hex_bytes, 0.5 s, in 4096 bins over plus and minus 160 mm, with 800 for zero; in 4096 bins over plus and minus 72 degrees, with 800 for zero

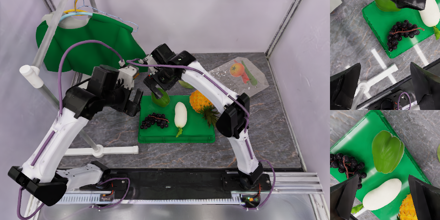R -33 749 537, -39 87 31, 62 0 78, 83. L -154 658 413, 37 73 57, 85 -2 -52, 84. Camera 942, -3 87 50, 100 3 0

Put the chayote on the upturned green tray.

done
